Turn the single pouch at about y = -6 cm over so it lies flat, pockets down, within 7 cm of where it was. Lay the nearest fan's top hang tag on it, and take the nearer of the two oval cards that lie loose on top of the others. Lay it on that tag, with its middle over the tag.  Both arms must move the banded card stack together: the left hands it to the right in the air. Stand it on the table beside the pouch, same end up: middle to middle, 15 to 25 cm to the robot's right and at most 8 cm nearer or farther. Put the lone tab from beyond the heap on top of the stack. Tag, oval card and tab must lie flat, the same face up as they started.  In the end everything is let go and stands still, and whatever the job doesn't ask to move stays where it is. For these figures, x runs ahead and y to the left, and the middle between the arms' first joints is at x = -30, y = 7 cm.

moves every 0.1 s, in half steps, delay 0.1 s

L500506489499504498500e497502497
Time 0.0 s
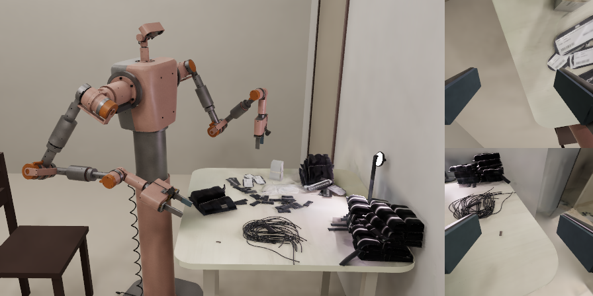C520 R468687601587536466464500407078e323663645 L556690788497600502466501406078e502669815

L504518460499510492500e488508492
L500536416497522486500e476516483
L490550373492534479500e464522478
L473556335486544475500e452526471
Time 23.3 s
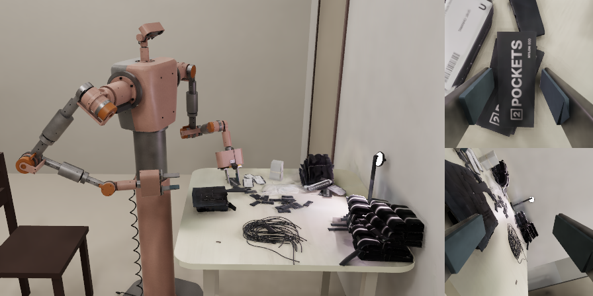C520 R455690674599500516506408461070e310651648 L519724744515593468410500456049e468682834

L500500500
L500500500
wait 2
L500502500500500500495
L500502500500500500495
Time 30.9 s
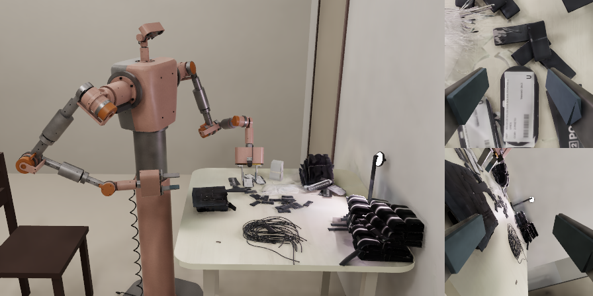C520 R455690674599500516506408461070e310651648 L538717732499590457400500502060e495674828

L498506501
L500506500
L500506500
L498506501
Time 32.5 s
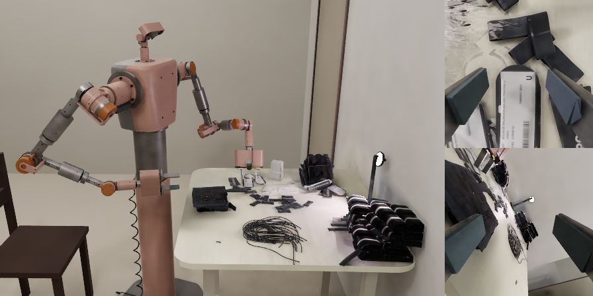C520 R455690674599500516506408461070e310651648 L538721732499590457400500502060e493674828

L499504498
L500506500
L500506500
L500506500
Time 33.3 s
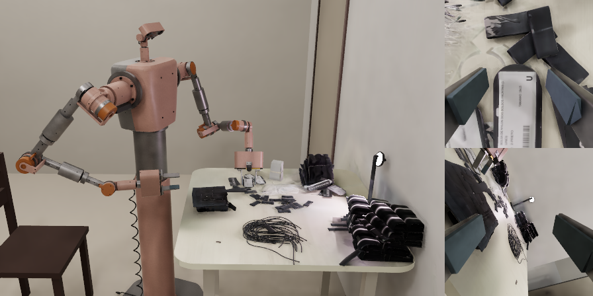C520 R455690674599500516506408461070e310651648 L538723732499590457400500502060e493675828

L500506500
L500506500
L500506500
L500506500
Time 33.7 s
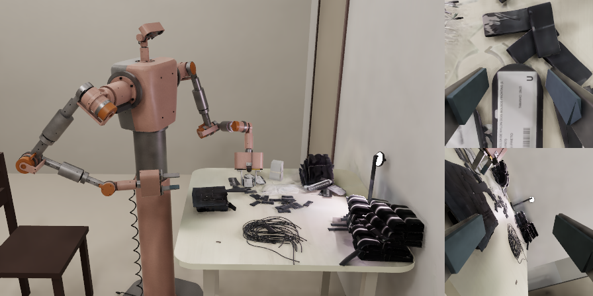C520 R455690674599500516506408461070e310651648 L538724731499591457400500502060e492675828

L500506500
L500506500
L498506501
L498506501
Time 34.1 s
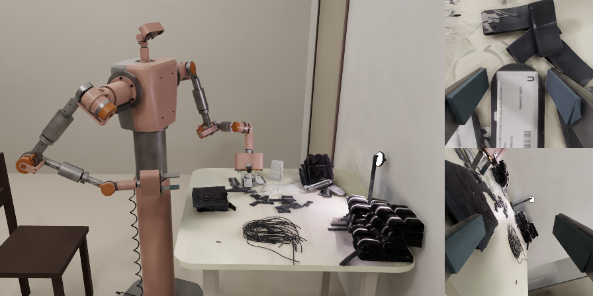C520 R455690674599500516506408461070e310651648 L538725731499590457400500502060e492675828

L500504500
L500500500
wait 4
L500498500
L500498500500500500495
L500500500500500500495
L500500500500500500494
L500498500500500500494
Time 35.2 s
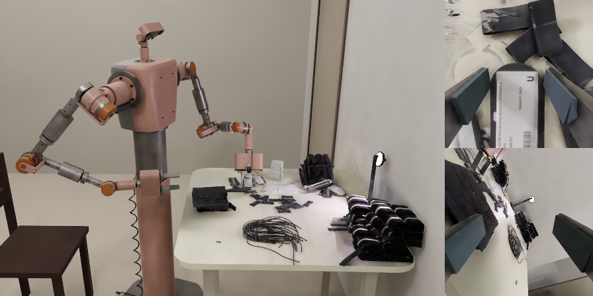C520 R455690674599500516506408461070e310651648 L538725731499590457400500502053e492675828

L500498500500500500494
L500500500500500500494
L500500500500500500495
L500500500500500500495
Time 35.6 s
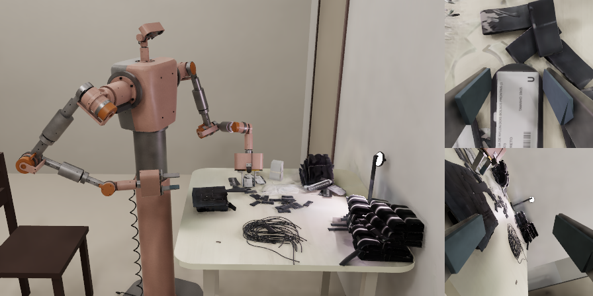C520 R455690674599500516506408461070e310651648 L538725731499590457400500502053e492675828

L500482500500500500507
L500462500
L487444488
L472432478
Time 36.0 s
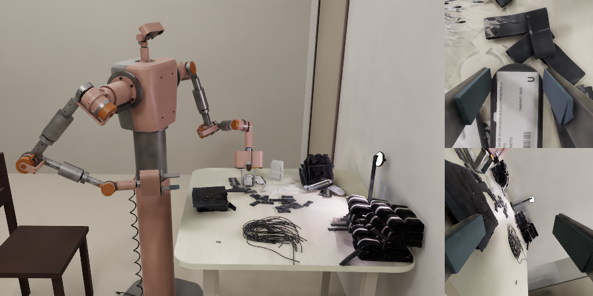C520 R455690674599500516506408461070e310651648 L537719731499591458400500502053e493675827

L466434472
L466442472
L481468484
L493490494
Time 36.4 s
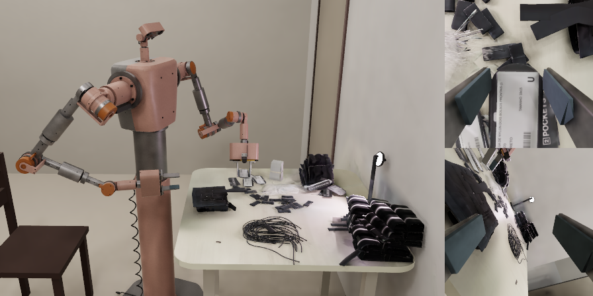C520 R455690674599500516506408461070e310651648 L530707726499590457400500503053e494674823

hold
hold
L489504487e498502490
L455516451504496505500e491504465
L411528408505494509500e482508432
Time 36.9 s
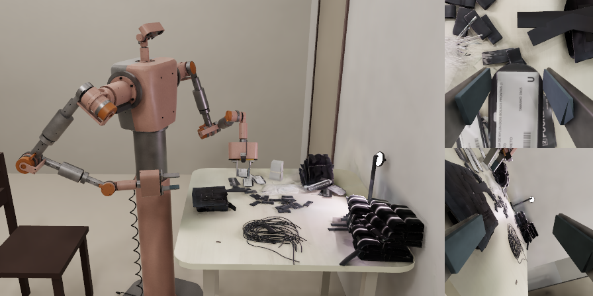C520 R455690674599500516506408461070e310651648 L525710720498591459400498499053e492675816

L371526372505494507500e471508408
L349514357503494501500e464504394
L342498355499496496500e460498391
L354484370495496493500e461492399
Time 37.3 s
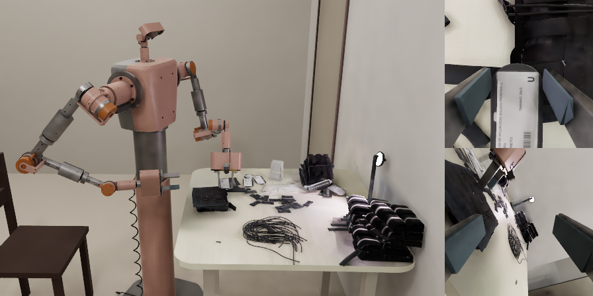C520 R455690674599500516506408461070e310651648 L500712696499592461400496493053e488675801

L381476396495498491500e468488418
L424480435495500493500e480490448
L468490474e491496478
L493498494
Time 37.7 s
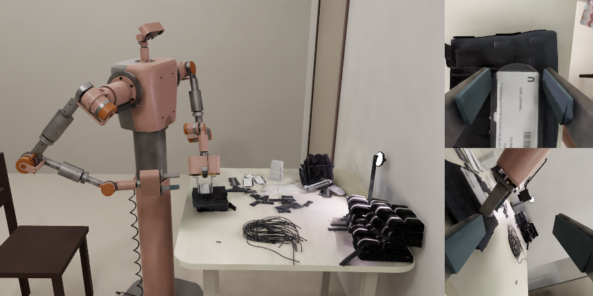C520 R455690674599500516506408461070e310651648 L483709681504590458400500492053e483674789

hold
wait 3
L500510500
L498520501
L498526501e464514505
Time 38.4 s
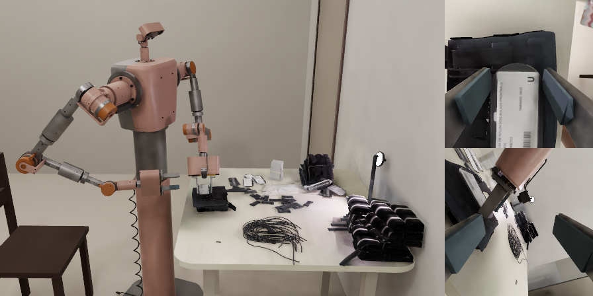C520 R455690674599500516506408461070e310651648 L483710681504591458400500492053e481674789

L498526501e456516504
L498524501
L500524500501500502500
L500514500e481506501
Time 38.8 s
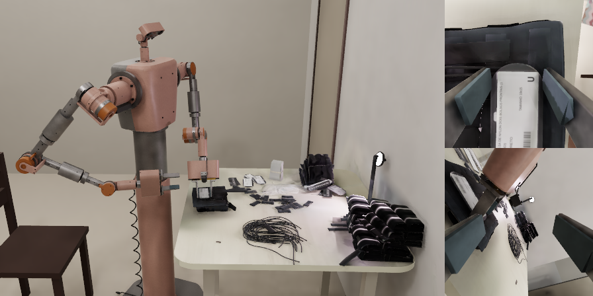C520 R455690674599500516506408461070e310651648 L483715681504591458400500492053e476676790

L500506500e481506501
L498500501499500503517
L500500500500500500517
L500500500500500500506
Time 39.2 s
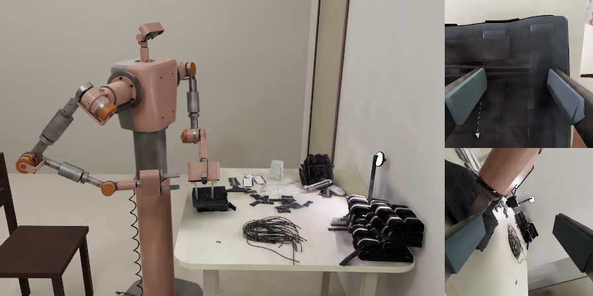C520 R455690674599500516506408461070e310651648 L483716681503591458400500492069e474677790

hold
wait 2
L503470501
L503438503
L523414515
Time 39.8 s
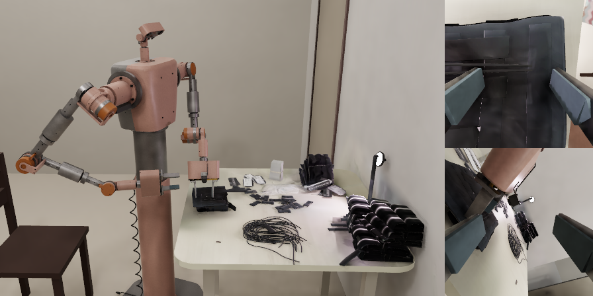C520 R455690674599500516506408461070e310651648 L483711682503591459400499492069e476676789

L540406527
L540422527
L532440522
L518468513
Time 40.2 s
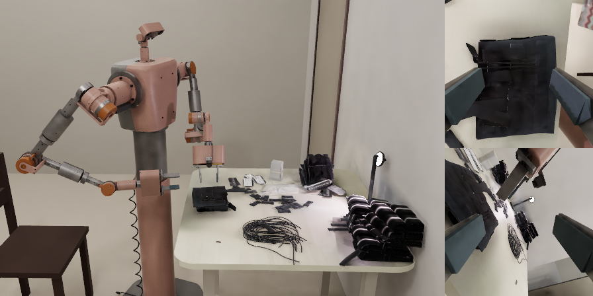C520 R455690674599500516506408461070e310651648 L490695687503591458400499492069e480674786

L507488502
hold
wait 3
L524512517504494500500e513500512
L588538561515474505500e551494538
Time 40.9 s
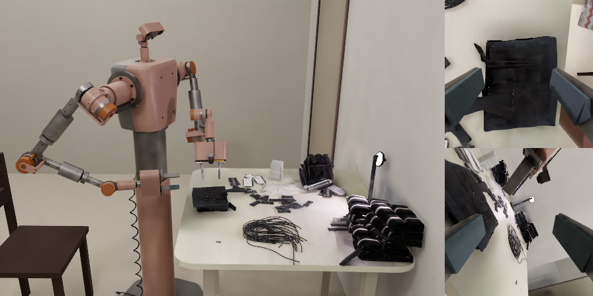C520 R455690674599500516506408461070e310651648 L494696690503592460401498488069e488672791

L673558622527448509500e596480572
L746550678531428509500e629462603
L666522620520452503500e584470568
L678494640516444502500e587456576
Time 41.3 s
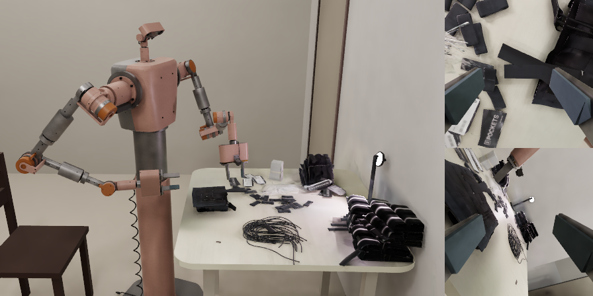C520 R455690674599500516506408461070e310651648 L529704715510597478412499453069e502667803

L723462691515420505500e609430606
L671462644511444500500e579444577
L639444629504450500500e563442570
L636430636499442503500e561436575
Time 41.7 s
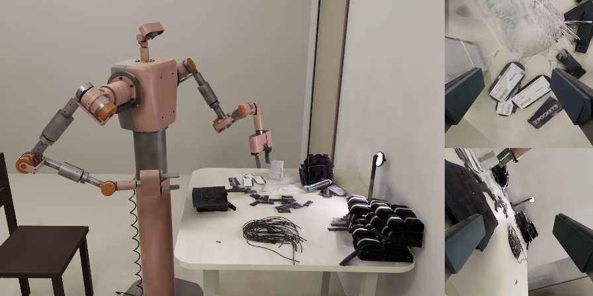C520 R455690674599500516506408461070e310651648 L560697743512599489439499421069e517657818

L619432619499452498500e548444563
L547468550499482498500e519474527
L509494512
hold
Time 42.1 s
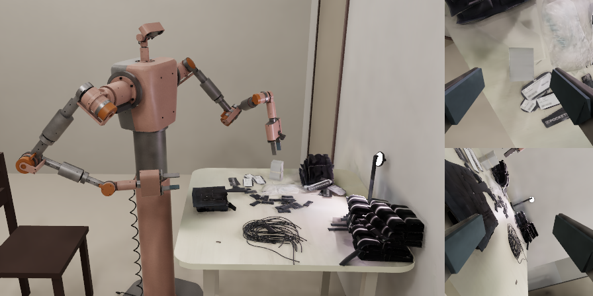C520 R455690674599500516506408461070e310651648 L576688758516598492457500410069e524650826

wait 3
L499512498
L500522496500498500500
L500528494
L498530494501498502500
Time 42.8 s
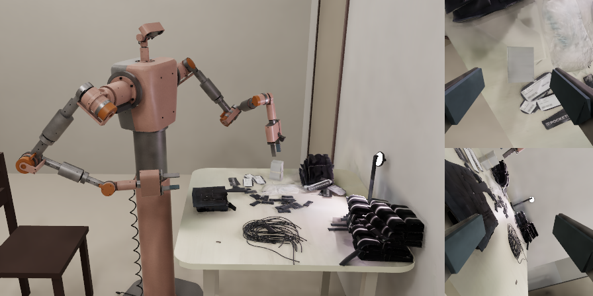C520 R455690674599500516506408461070e310651648 L576693757516598492458500409069e523651826

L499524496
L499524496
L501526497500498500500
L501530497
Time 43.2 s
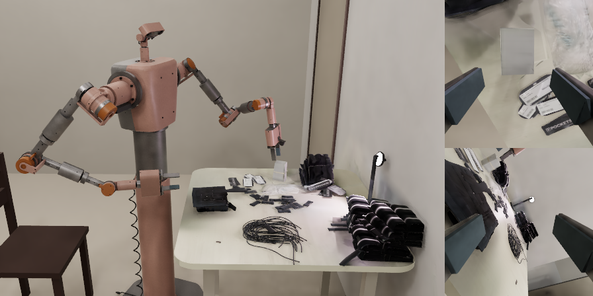C520 R455690674599500516506408461070e310651648 L576697757515599493458500409069e521653825

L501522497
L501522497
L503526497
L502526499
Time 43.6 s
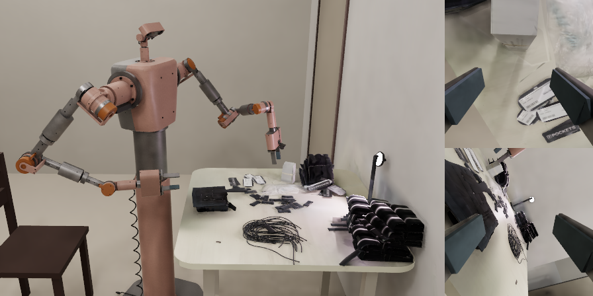C520 R455690674599500516506408461070e310651648 L576702756515599493459500409069e520654825

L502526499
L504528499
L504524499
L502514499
